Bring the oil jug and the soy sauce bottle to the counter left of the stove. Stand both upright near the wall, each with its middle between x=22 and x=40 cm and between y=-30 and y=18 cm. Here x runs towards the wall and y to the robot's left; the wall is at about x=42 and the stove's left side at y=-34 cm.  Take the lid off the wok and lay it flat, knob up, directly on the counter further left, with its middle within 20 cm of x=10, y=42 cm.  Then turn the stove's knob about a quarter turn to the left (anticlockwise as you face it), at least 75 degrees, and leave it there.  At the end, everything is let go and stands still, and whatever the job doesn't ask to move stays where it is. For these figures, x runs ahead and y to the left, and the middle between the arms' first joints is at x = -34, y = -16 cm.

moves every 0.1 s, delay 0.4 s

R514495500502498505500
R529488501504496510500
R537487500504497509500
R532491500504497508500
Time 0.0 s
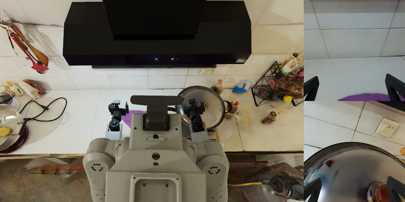C561 R568781400503539592596472509090e577783244 L442790406503532595600500497089e444785247

R530492500504496510500
R531493500503496509500
R535496500502497506500
R535499501503497505500
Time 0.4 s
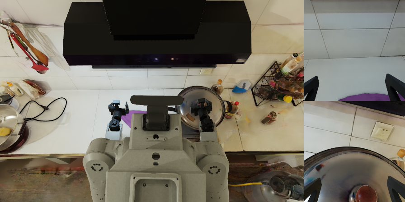C561 R579776401492532594598485514090e580782244 L442790406503532595600500497089e444785247

R534501501502498504500
R535504500501499503500
R535504500501498503500
R534504501
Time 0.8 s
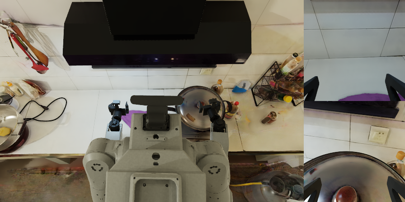C561 R590773400484527595598495518090e584781243 L442790406503532595600500497089e444785247

R535506502501499500500
R535507502
R534507502501499500500
R536506502501499500500
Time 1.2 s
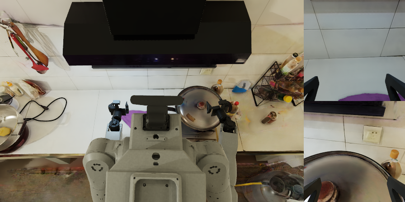C561 R604775400480525595598500520090e589780244 L442790406503532595600500497089e444785247

R535506502
R534507502
R534507502501499500500
R535507502
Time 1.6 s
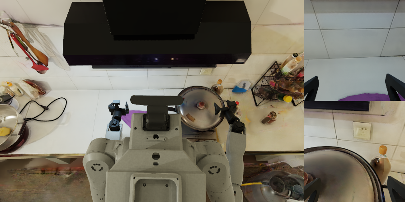C561 R617778400478524595597501522090e594778246 L442790406503532595600500497089e444785247

R536507502
R535506502501499499500
R535506502
R535506502
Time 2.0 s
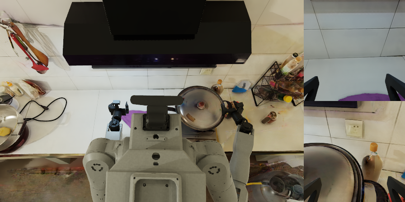C561 R630782399476523594597501524090e600777248 L442790406503532595600500497089e444785247

R536505502501499499500
R535507502
R535507503
R534509503501499500494
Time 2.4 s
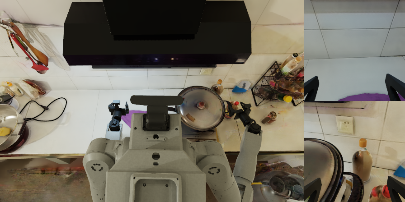C561 R643786399475522594597501525090e606775252 L442790406503532595600500497089e444785247

R531512502501499500494
R530513502
R519507502
R509508502500499500470
